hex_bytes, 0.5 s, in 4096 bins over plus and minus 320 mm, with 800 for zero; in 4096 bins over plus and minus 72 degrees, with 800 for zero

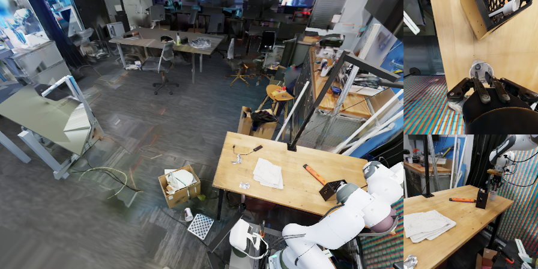R 1106 1181 564, 1 100 0, 31 0 95, 27. Camera 1286, 0 72 69, 100 0 0

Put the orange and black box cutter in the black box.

9A58F65D385A80593051C
